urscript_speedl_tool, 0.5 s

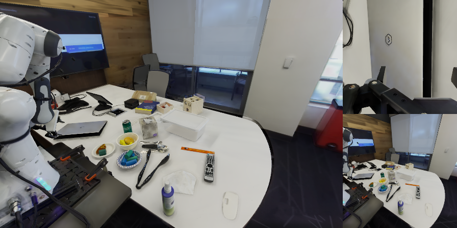R -786 555 856, 11 72 68, 4 68 -73, 88. Camera 678, -1 47 88, 100 3 0

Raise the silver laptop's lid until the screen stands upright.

speedl(in_tool([-0.023, 0.007, 0.010, 0.04, -0.06, -0.06]), a=5)
rq_move(0)
